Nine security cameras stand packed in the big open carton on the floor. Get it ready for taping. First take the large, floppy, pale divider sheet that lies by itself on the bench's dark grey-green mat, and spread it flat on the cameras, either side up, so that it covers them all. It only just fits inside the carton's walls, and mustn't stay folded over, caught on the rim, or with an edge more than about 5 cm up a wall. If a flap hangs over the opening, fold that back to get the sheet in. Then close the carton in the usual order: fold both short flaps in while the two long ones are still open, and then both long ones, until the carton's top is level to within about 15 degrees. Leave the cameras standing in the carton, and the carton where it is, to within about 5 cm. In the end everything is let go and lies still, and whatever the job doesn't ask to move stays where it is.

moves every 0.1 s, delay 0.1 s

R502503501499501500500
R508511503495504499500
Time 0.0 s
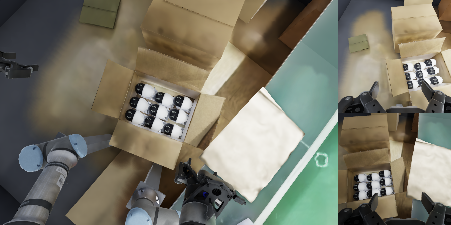C586 R528635215524589539588497452087 L383634301524588541587499451087

R517523506489509498500
R528538510482515497500
R538551513475520494500
R548563514469524490500
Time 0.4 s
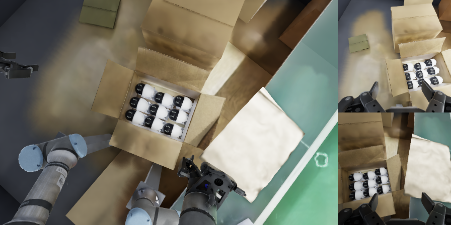C586 R531640217528591530584492447087 L383634301524588541587499451087

R556572514464527484500
R562577514460528478500
R566578516457526472500
R568578519456522466500
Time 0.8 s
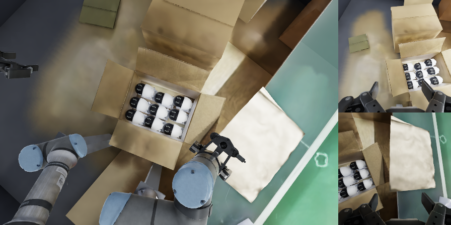C586 R544657220541591495568466435087 L383634301524588541587499451087

R568576525456516461500
R566576532458509458500
R561576541460501456500
R556579550463493457500
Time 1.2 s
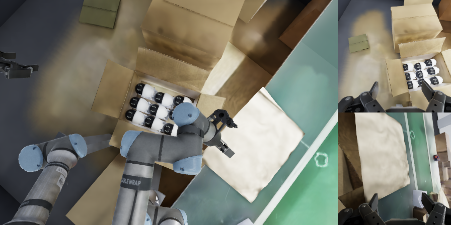C586 R559674224558571460545431444087 L383634301524588541587499451087

R549584557466485460500
R541590562469479465500
R533596562473475471500
R525599559477473477500
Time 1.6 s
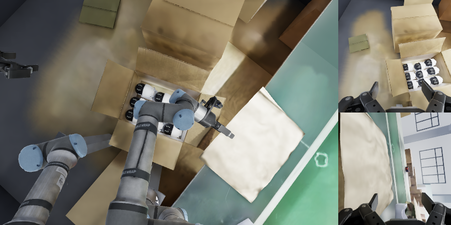C586 R574696237582526449515404475087 L383634301524588541587499451087

R518597553480473483500
R511591545484475489500
R507578535487479493500
R503560525491484496500
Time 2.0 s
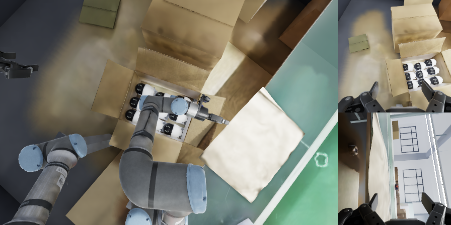C586 R579718250594504465502400494087 L383634301524588541587499451087

R501539516494490498500
R500523509497494499500
R500512505498497500500
R500506503
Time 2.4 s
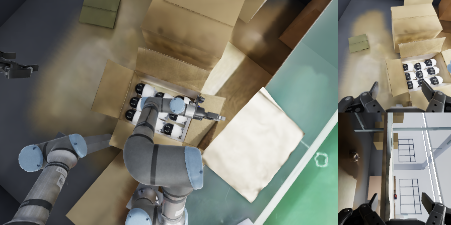C586 R580729254597500475500400500087 L383634301524588541587499451087

R500503502
hold
hold
hold
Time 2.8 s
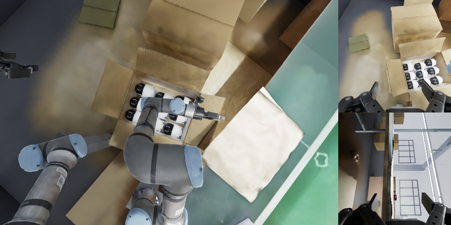C586 R580731255597500476500400501087 L383634301524588541587499451087

hold
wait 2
R505503498501497500492
R509506496501494500492
R510506496501493500492
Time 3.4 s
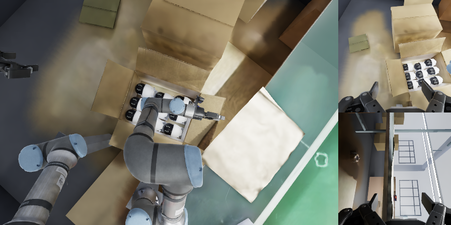C586 R580731255597500477500400501087 L383634301524588541587499451087

R514506495500492500490
R516507494500491499479
R519507493500491499480
R520508493500491500480
